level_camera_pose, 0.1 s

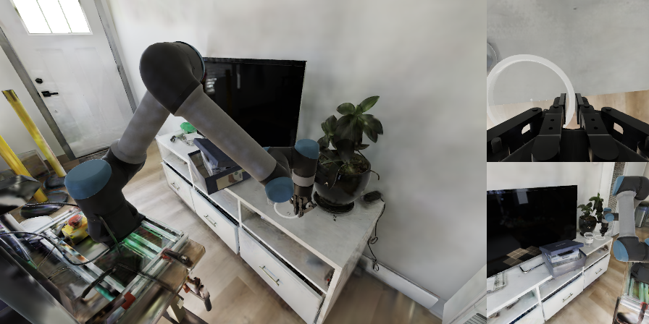R 191 584 558, 0 100 0, 61 0 -80, 11. Camera 1200, -3 52 85, 100 5 0
R548646389500600500561500420011

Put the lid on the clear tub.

R544629390500600499560500420000
